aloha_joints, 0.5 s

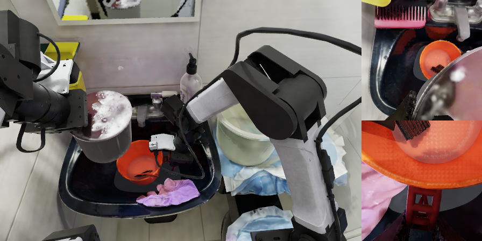R joints 37 128 69 -24 -17 -52, 280 42 23, -8 29 -95, 100 0 -8, 22. L joints 6 59 62 -64 6 2, 242 238 312, 48 -5 -88, 2 -100 7, 12. Camera -52 52 667, 61 -6 -79, -8 -100 1
[0.105, 1.029, 1.077, -1.117, 0.102, 0.027, 0.13, 0.647, 2.226, 1.199, -0.418, -0.291, -0.901, 0.23]

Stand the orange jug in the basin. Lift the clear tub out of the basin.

[0.100, 1.029, 1.077, -1.108, 0.096, 0.014, 0.00, 0.645, 2.247, 1.227, -0.418, -0.276, -0.890, 0.00]
